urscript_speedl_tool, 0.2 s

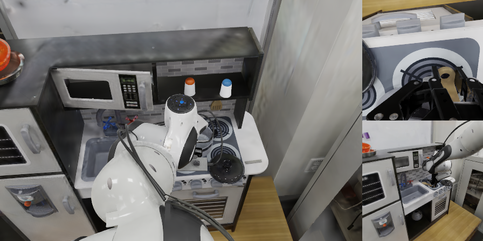R 2 844 576, 0 99 16, -100 0 3, 27. Camera 858, 0 74 67, 100 0 0

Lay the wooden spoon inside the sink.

speedl(in_tool([0.043, 0.087, -0.054, 0.13, -0.09, -0.30]), a=5)
rq_move(254)
